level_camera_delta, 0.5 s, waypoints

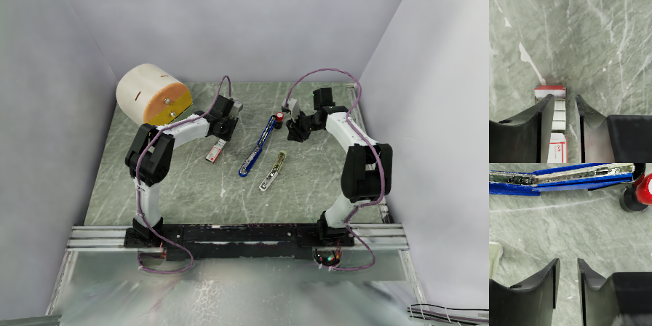R 186 826 554, -62 72 30, 44 0 90, 19. L -62 892 596, 27 81 52, 89 0 -46, 21. Camera 936, 1 89 46, 100 -1 0

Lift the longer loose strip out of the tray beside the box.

R500500500500500500499 L494505505499499501501
